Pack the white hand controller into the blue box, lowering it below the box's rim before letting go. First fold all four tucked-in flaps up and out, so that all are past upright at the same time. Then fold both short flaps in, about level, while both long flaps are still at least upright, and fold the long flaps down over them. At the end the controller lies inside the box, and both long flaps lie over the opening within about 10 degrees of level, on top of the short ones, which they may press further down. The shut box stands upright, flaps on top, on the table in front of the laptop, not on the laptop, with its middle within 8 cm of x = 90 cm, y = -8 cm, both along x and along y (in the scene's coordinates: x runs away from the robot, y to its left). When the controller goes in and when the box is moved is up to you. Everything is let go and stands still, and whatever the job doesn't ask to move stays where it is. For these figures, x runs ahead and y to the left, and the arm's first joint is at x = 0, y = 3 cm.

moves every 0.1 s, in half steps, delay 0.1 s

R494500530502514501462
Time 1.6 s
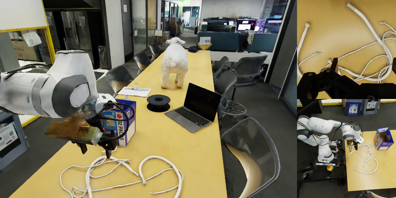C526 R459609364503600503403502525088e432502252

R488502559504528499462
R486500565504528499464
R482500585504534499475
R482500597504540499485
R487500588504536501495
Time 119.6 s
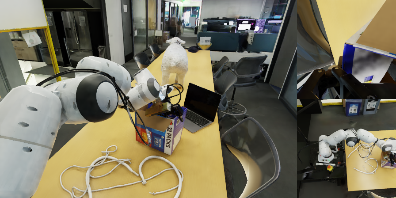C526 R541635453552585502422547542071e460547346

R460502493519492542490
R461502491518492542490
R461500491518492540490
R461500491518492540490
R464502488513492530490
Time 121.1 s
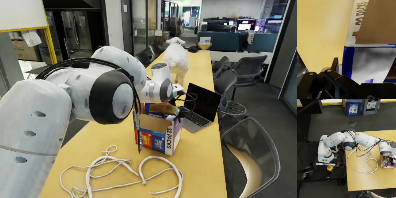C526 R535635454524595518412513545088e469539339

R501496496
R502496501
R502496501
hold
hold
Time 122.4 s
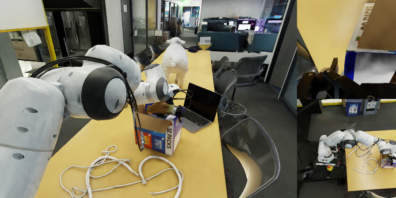C526 R535635451538592510415530544088e463539341

R520488505475506449500
R525484508476506447500
R523480512476506445500
R523478514476506445500
R521476518479506444500
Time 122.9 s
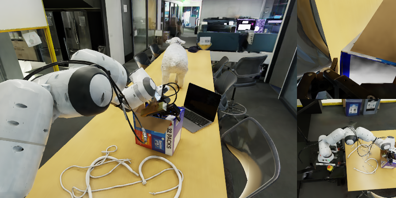C526 R536634449558581497425555537088e455543346

R521474520479504444500
R518476523486504455500
R515478524494504466500
R513478525499504477500
R514476522502504482500
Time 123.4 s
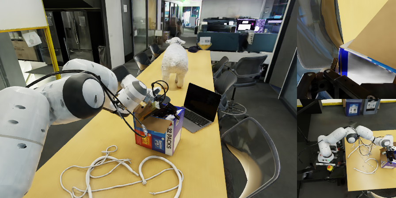C526 R537634449573568488438572530088e449550350

R513476519501504484500
R509478518501502484500
R504484520503502486500
R497488520503500491500
R497490516
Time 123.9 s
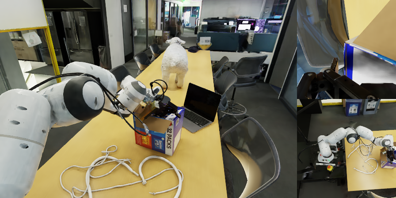C526 R539632450577563487443576531088e449552351

R499492508
R504494501
R503496497
R503500497
R499502496
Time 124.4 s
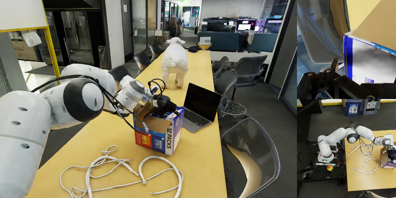C526 R539631452578561488445577532088e448554352

R499502497
R499502497
R499502497
R499502497
R499502497
R497502497
R496502499
R496502499
R496502499
R496502499
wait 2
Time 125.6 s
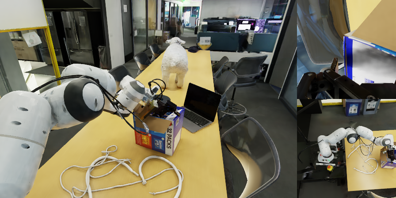C526 R539631451578561488444577532088e448554352

hold
hold
hold
hold
hold
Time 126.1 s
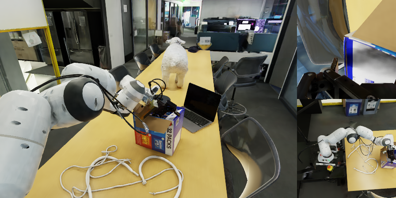C526 R539631451578562487444576532088e449553351

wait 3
R502500511
R506500519500502500500
R506500519
R507500517
R509498511
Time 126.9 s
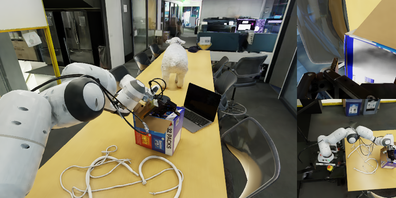C526 R539630452577562488443576531088e449553351

R508496507
R509492505
R509488503
R503472510501502503500
R497458514505500504500
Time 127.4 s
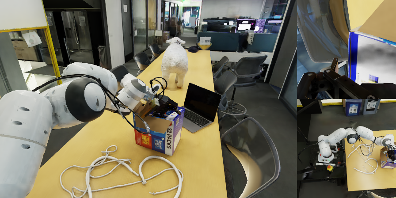C526 R540629452577562489443576531088e450553351

R495442515508500507500
R496436513511498510500
R504436506514498515500
R511444499515498518500
R518458491520498528500
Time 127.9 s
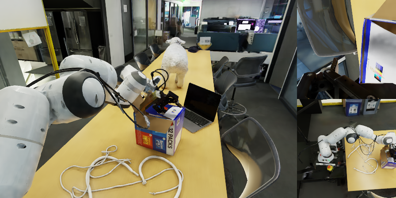C526 R540618455576565494441573534088e451547349

R521472488524496536500
R525482483528496541500
R528488480530496544500
R529494478530498544500
R527498477530498542500
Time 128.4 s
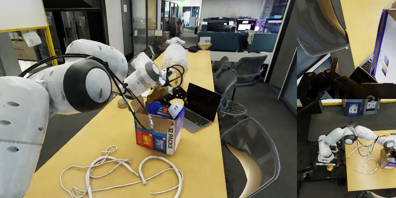C526 R546611454559580509425551543088e459537341

R526504479530498542500
R525510481530498542500
R525514481530500542500
R528518480530500542500
R530524481530502542500
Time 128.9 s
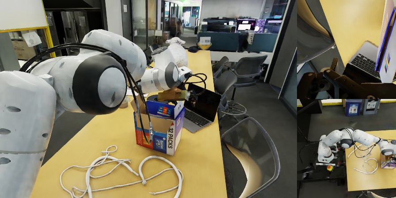C526 R552611451538589526415522548088e468531333

R532528481530502542500
R523524487521502530500
R514520490513502519500
R506516496505502510500
R497514501503502505500
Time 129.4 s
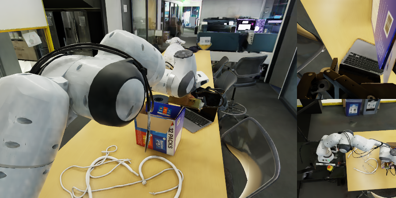C526 R556613449523590537413503549088e476530328

R488478485503502505500
R484442467503504505500
R459424484502494501500
R434416507503486499500
R418436529501480498500
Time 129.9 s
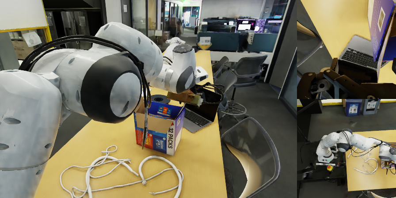C526 R553605449523589540412501548088e474527326

R416460541499478497500
R426480543496480499500
R451496532494484498500
R466498526494486498500
R477496524494488498500
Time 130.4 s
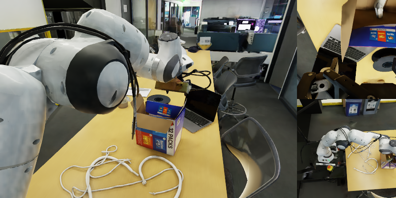C526 R537595458520587546406503535088e469523325

R482492523496490499500
R486492523496492499500
R491494520496494499500
R494498517494496498500
R499500515494496498500
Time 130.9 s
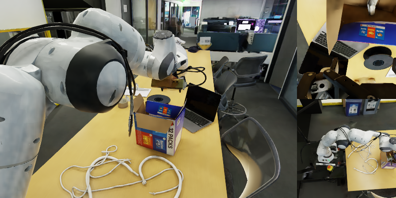C526 R531592462518586548404504528088e468523325

R499502515494498498500
R502502513494498498500
R502504513494498500500
R507504511494498500500
R510508508494500500500
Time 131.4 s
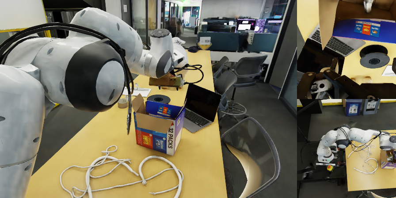C526 R528591464517585549403505525088e467523326

R515510507494500500500
R515512505494502500500
R515512505494502500500
R515512505494502500500
R516508508
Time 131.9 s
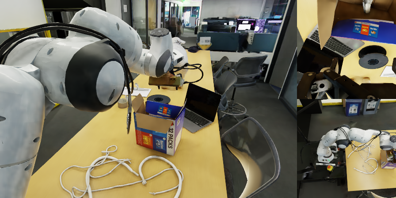C526 R528591464516586548403505524088e467523326

R518504508
R515500507
R509498505
R503496503
R497496501
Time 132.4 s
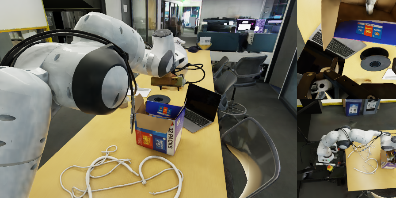C526 R530592465517587547403506524088e468525328

R496496499
R497498497
R499500496
R499500496
R499500496
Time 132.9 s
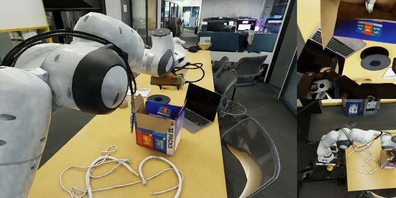C526 R530592466517587547403506525088e468525328

R499500496
R499500496
R499500496
R499500496
R497500495
R497500495
R497500495
R497500495
R497500495
R492508506503488491500
R487516514504476482500
R480522527509464473500
R474526533510458470500
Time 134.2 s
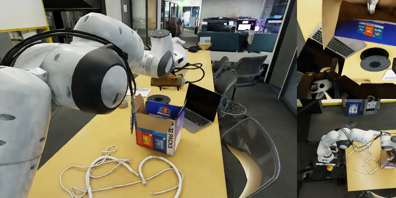C526 R530593466519586547403510521088e468525328

R473528537513456468500
R476528538513456467500
R480528540513454467500
R482528540513454467500
R486528542515454467500
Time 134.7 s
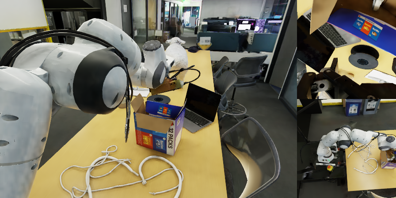C526 R524598471521580556404528497088e468526329

R487528544515454467500
R487528544515456467500
R489528545515456467500
R487526544515456467500
R489526545515456467500
